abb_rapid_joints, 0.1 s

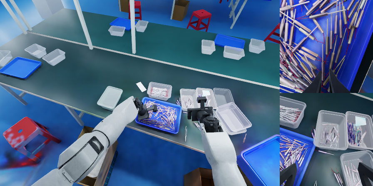R joints 6 -8 0 98 0 -39 0, 595 -278 219, 79 -7 -61, 1 -99 13, 89. L joints 34 12 -51 -45 -17 14 53, 622 13 58, 5 -42 -90, -100 -9 -1, 11. Torso joints -65. Base. Camera 160 59 946, 61 1 -79, 1 -100 0
T_ROB_R: MoveAbsJ [6.3,-7.6,0.1,97.6,-0.4,-39.1,-0.4], vmax, fine, tool0;
T_ROB_R: g_MoveTo 89.3;
T_ROB_L: MoveAbsJ [34.1,12.2,-51.0,-45.4,-17.0,14.0,53.2], vmax, fine, tool0;
T_ROB_L: g_MoveTo 11.1;
Set_torso [-65.0];
Set_base [0.0,0.0,0.0];

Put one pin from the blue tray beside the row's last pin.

T_ROB_R: g_MoveTo 89.1;
T_ROB_L: MoveAbsJ [34.4,11.6,-50.9,-42.7,-17.0,12.6,52.5], vmax, fine, tool0;
T_ROB_L: g_MoveTo 11.9;
